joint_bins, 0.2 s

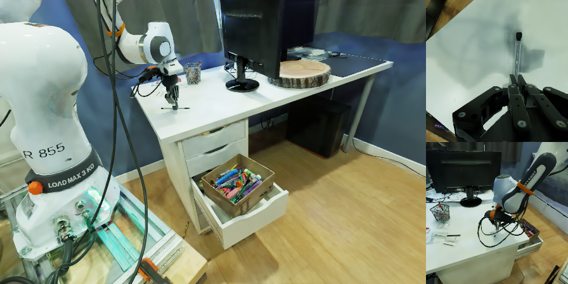R joints 33 28 -5 -126 5 155 82, 490 264 34, 1 1 -100, 84 54 2, 8. Camera -33 -487 432, 58 59 -57, 66 -74 -9

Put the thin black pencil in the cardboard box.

128 128 128 128 128 128 128 1
